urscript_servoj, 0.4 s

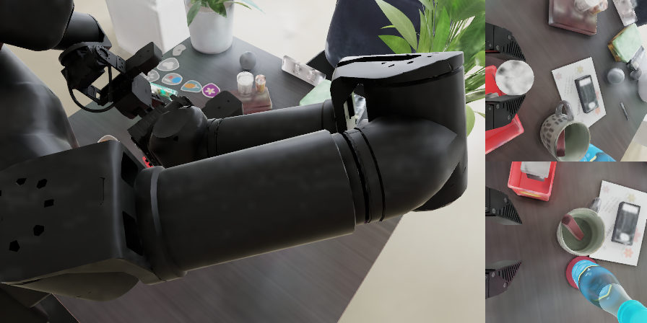R joints -108 -38 132 -159 -154 -40 -70, 226 -107 152, 17 -1 -98, -7 -100 0, 53. L joints 118 107 95 -145 98 34 47, 327 100 133, 47 -33 -82, -59 -81 -1, 49. Camera -5 -427 790, 44 42 -79, 70 -72 0
servoj([-1.8811, -0.6695, 2.3104, -2.7722, -2.6847, -0.6971, -1.2224]) # right
rq_move(129) # right
servoj([2.0658, 1.8621, 1.6502, -2.5274, 1.7176, 0.5955, 0.8198]) # left
rq_move(140) # left

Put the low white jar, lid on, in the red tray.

servoj([-1.8817, -0.6701, 2.3106, -2.7733, -2.6846, -0.6961, -1.2217]) # right
rq_move(127) # right
servoj([2.1116, 1.8807, 1.5476, -2.6121, 1.6639, 0.5109, 0.9395]) # left
rq_move(243) # left
